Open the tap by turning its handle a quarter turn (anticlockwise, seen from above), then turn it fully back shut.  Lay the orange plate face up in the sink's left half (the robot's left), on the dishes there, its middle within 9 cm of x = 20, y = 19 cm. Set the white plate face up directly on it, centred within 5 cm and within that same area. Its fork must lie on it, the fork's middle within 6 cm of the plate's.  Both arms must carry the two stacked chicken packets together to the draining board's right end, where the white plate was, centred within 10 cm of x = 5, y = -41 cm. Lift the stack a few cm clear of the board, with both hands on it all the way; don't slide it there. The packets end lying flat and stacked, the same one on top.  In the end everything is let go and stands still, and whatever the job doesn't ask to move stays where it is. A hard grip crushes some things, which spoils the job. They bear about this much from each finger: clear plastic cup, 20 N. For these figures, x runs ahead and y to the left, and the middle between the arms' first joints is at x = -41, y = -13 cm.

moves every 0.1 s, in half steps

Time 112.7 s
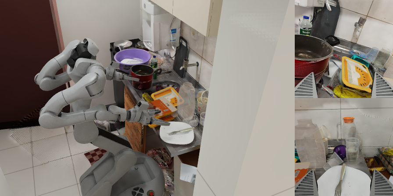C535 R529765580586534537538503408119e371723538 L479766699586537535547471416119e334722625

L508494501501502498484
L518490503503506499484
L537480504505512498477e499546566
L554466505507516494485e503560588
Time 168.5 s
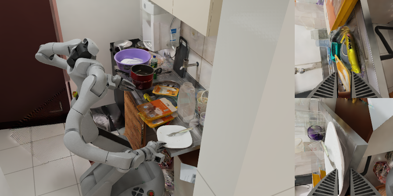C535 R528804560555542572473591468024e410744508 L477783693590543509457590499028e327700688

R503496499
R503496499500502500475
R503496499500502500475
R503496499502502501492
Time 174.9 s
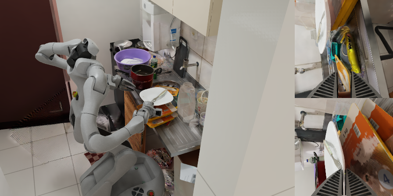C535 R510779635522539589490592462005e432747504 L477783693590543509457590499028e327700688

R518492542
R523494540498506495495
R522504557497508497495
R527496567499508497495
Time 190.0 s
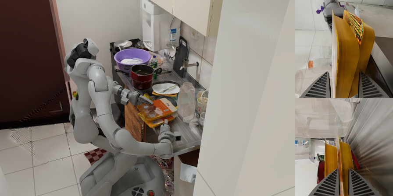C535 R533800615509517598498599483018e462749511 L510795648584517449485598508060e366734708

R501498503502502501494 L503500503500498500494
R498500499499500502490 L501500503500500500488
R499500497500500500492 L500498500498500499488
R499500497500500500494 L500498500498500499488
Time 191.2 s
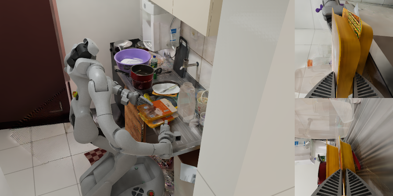C535 R534800615510516598498599484006e462749511 L510796649585518450484598508038e366734708

L499496497499500497494
L501496498501500498504
L501496498
L501498498
L501498498
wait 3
R499496502 L501492498
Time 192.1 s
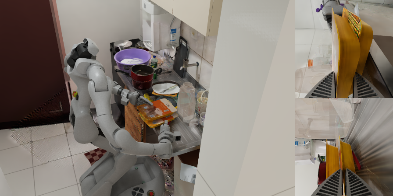C535 R534800615510517598498599484006e462749511 L510795649585517450485598508038e366735707

R499492502 L501488498498502499500
R499480502 L501478498497502497500
R500470500 L502468496496500494500
R500460500 L502458496496500494500
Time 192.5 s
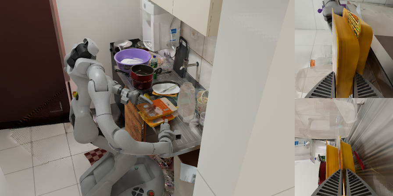C535 R534797614510517598498598483006e461748509 L510792649585516450486599508038e365734708

R497456501 L499454497
R497456503 L499454497
R496460500 L500458496
R497468501 L500464496
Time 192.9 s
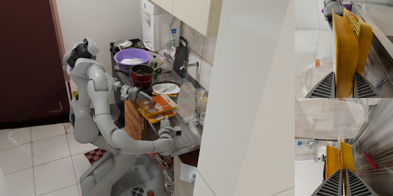C535 R534790614510517598498599483006e460746506 L510785649585515450487599507038e364731709

R497474501 L500472496
R497482501 L499480497
R497488501 L501486498
R497492501 L501490498
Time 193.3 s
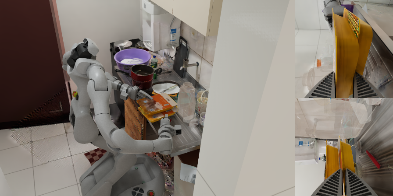C535 R533788614510517598498598483006e460745505 L510783649585515450487599507038e363730709

R499492502e507492494 L503490499
R498492504e507492494 L503490499
R498492504 L503492499
R498494504 L503492499
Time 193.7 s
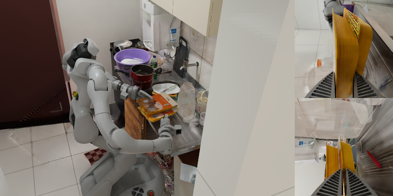C535 R534787614510517598498599483006e460744504 L510782649585514450487599507038e363730709

R499496502 L501494498
R499496502 L501494498
R499496502 L501494498
R498498495 L503496493
R498498488502502501500 L506496485498504499500
R501500472502504501500 L511498472498506499500
R501502461500506500500 L512498464500508500500
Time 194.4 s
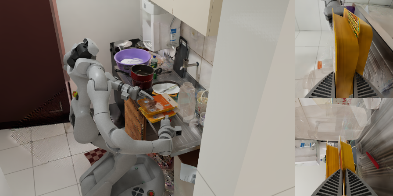C535 R535787610512516598498599484006e458743503 L512782646584514448487599506038e365731709

R503504445499510502500 L521500448501512498500
R508506434499514502500 L529500439501516498500
R502504458502510501500 L522498462501510498500
R502502458502508501500 L524496462501510498500
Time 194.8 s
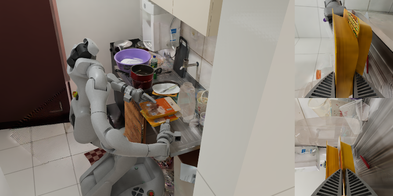C535 R537787600520517597497599484006e453740498 L516782637580514442488599508038e372737709

R509504441502512501500 L531500446500514500500
R508504449501510503500 L529498451500512500500
R510504450501510503500 L532498453501512498500
R513502441502512501500 L538498444501514498500
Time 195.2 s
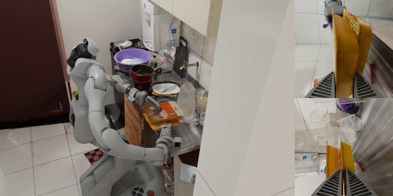C535 R540788588528516595495599484006e450738496 L522783627575514435489599509038e382742708

R511502446502510501500 L536496450501514498500
R513506447500512500500 L536500450501514498500
R518508440500512500500 L540502443501514498500
R513506453500510500500 L534500453500512500500
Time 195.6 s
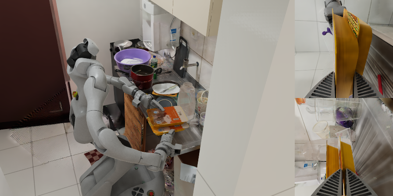C535 R543789577536516592493599485006e447736494 L529784616569514429490599510038e394747706

R516506455500510500500e490506503 L538500455500512500500
R520510446502512501500e491508505 L543506446500514500500
R515506463502508501500 L533502462501510498500
R516506472501506498500 L530502469501508498500
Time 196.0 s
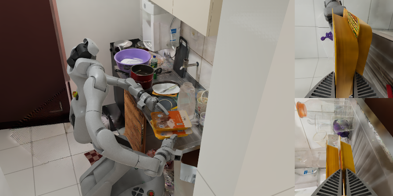C535 R546791567542516589492599486006e445737494 L536786608563515424490599511038e406749703

R516514472501508498500 L528512468498508499500
R514512477501506498500 L523510475499506497500
R511514485501504498500 L518510482501504498500
R511516489 L515514485500504500500
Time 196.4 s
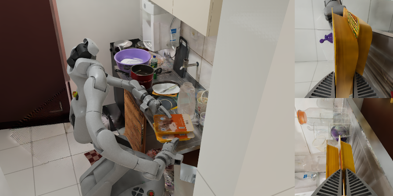C535 R548795562546516588491599486006e446738495 L540789604560515422491599512038e413750701

R510516491500502500500 L512514486
R508508497 L508506490
R504508500 L503508493
R502512501 L502510494
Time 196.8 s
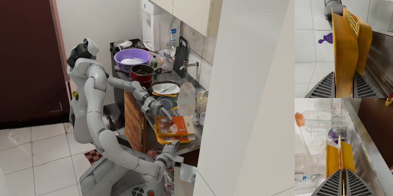C535 R549797561547516587491599487006e447739496 L541792602560515421491599512038e416750700

R502510501 L502510496
R504508502 L502508496
R503506503 L500506496
R503506503 L500506496
